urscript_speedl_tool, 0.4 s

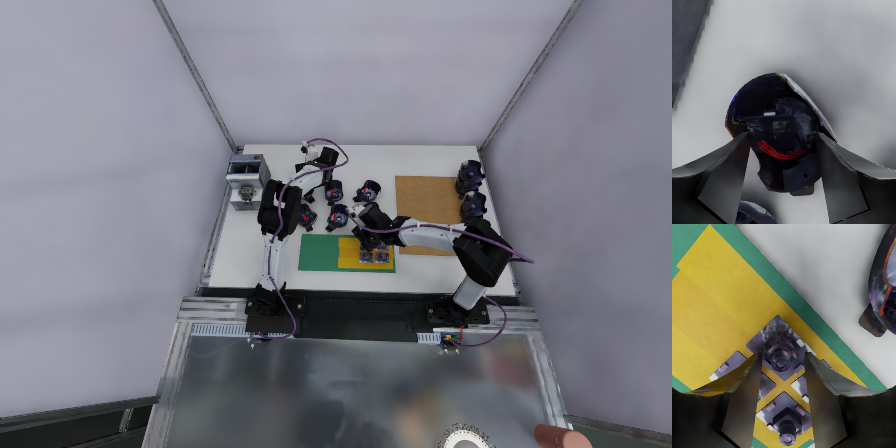R 84 928 420, -36 85 38, 73 0 69, 36. L -160 905 677, -52 64 56, 85 31 43, 53. Camera 966, -3 88 47, 100 3 0

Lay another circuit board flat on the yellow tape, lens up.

speedl(in_tool([0.000, 0.000, 0.000, 0.00, 0.00, 0.00]), a=5) # right
rq_move(151) # right
speedl(in_tool([0.000, 0.001, -0.001, 0.00, 0.01, 0.01]), a=5) # left
rq_move(101) # left
